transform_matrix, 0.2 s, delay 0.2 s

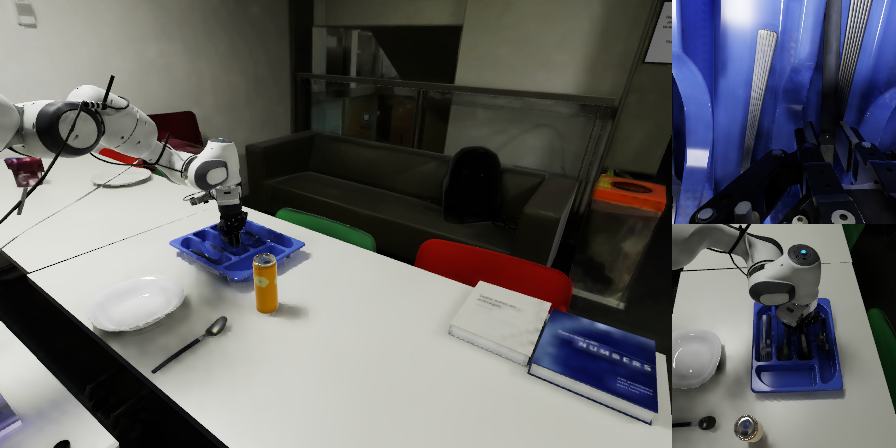R 758 85 22, 5 -1 -100, 99 9 5, 20. Camera 9 -831 626, 75 51 -42, 57 -82 3
matrix: -0.086 0.995 0.051 0.758 0.996 0.087 -0.006 0.085 -0.011 0.051 -0.999 0.022; gripper: 0.020

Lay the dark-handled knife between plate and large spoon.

matrix: -0.085 0.994 0.070 0.762 0.996 0.086 -0.007 0.085 -0.013 0.069 -0.998 0.017
